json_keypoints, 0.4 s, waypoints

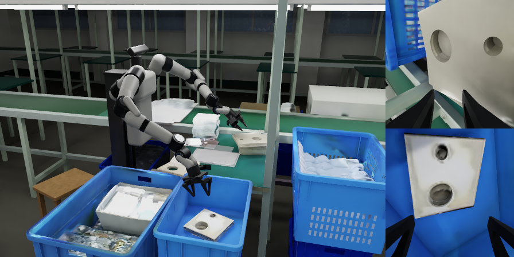R 494 -412 24, 35 -9 -93, 90 -23 36, 81. L 559 187 138, 69 17 -70, -68 -18 -71, 31. Camera 898 -1663 812, -31 89 -34, 94 33 0
{"right": {"points": [451.7, -400.2, 135.4, 448.4, -399.9, 5.4, 539.2, -423.1, 41.9]}, "left": {"points": [475.9, 167.3, 222.6, 541.8, 182.8, 120.3, 576.4, 192.1, 156.7]}}

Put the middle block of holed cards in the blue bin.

{"right": {"points": [442.8, -398.5, 184.5, 440.0, -397.8, 55.6, 525.7, -420.8, 88.2]}, "left": {"points": [443.3, 110.0, 205.4, 519.4, 122.4, 107.8, 557.7, 129.3, 160.6]}}
